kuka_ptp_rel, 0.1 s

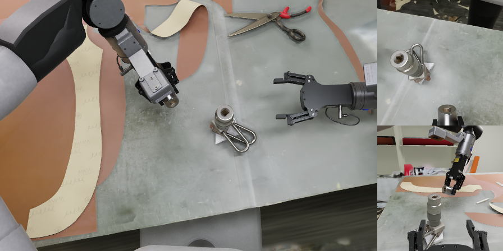R joints 85 69 -116 -82 89 -30 75, 386 -169 140, -1 100 -7, 100 1 0, 69. L joints -112 27 129 -74 -49 -32 -74, 414 74 97, -31 -36 -88, -55 83 -14, 35. Camera 154 6 867, 24 3 -97, 0 -100 -3

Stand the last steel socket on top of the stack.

R: GRIP(70.4)
L: PTP_REL {A1 0.43, A2 1.71, A3 -0.35, A4 -0.96, A5 -4.03, A6 2.23, A7 0.09}
L: GRIP(20.9)
